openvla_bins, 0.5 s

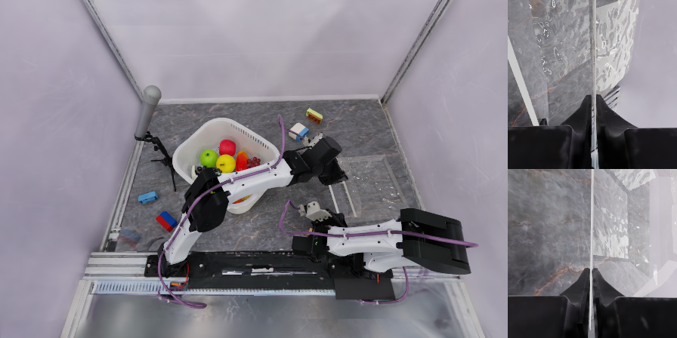R 293 157 816, 35 -58 74, 62 -45 -64, 2. L 292 25 779, 71 0 70, 63 -44 -64, 2. Camera 853, -3 -50 -87

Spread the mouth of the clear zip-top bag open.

131 126 129 128 129 132 0 124 125 124 129 143 123 0
